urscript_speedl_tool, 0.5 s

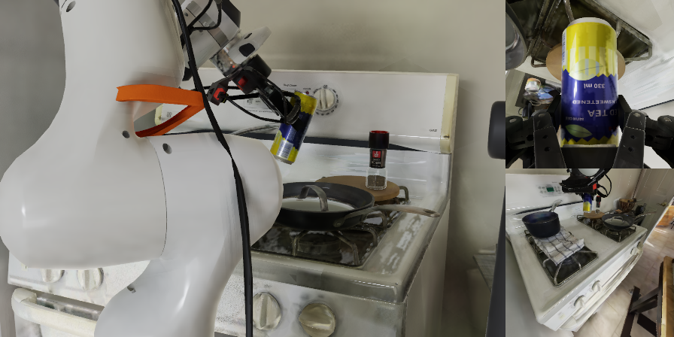R 89 174 1214, 67 74 5, -13 5 99, 58. Camera 358, 0 22 98, 100 0 0

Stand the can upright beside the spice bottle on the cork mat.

speedl(in_tool([-0.076, 0.003, 0.103, 0.04, -0.45, 0.10]), a=5)
rq_move(203)
